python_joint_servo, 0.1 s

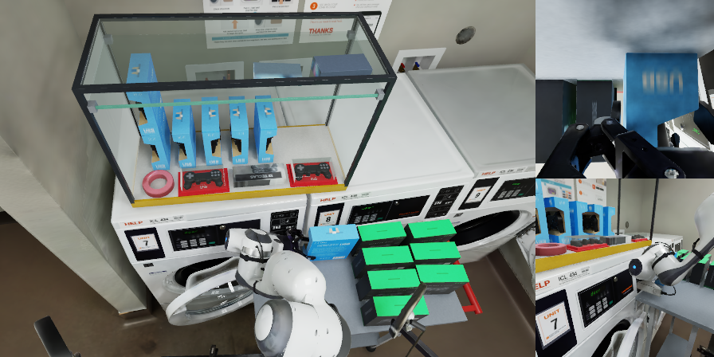R joints 114 -31 -118 -130 -100 93 140, 512 -285 -148, 6 -92 -39, 100 6 0, 71. Camera 4 -12 1028, 58 -8 -81, -5 -100 7
arm.servo_j([1.984, -0.533, -2.055, -2.272, -1.753, 1.616, 2.449])
arm.gripper.move(0.071)

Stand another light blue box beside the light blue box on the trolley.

arm.servo_j([1.983, -0.513, -2.027, -2.286, -1.719, 1.605, 2.453])
